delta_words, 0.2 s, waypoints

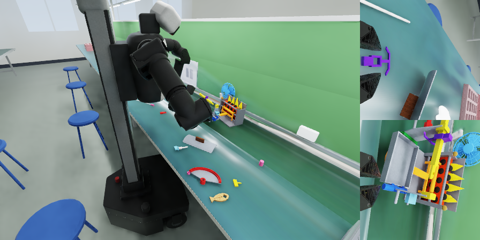R 153 527 947, 71 54 45, 59 -10 -80, 10. L -304 617 1492, -72 50 49, 56 -1 83, 36. Camera 647, 0 51 86, 100 0 0

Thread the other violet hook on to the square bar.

R right 0 tipaway 0 open 1 L left 5 down 13 away 2 tipaway 0 open 1
